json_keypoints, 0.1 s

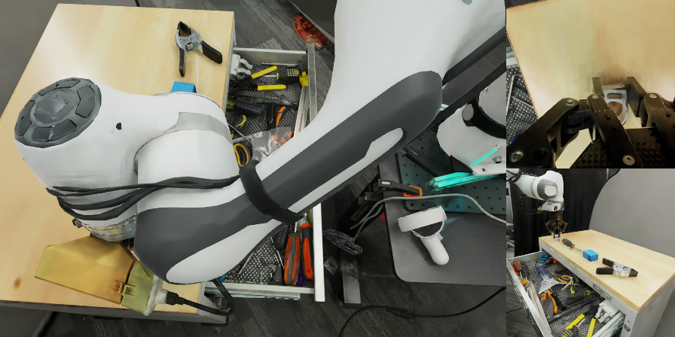R 654 343 18, 3 9 -100, 98 -19 1, 26. Camera 483 448 559, 3 -45 -89, -100 -8 1
{"arm": {"points": [650.6, 332.4, 137.7, 631.5, 347.0, 17.9, 676.3, 338.5, 18.4]}}

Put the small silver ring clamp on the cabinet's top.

{"arm": {"points": [652.0, 334.6, 137.8, 644.6, 352.7, 18.9, 664.8, 349.2, 18.9]}}
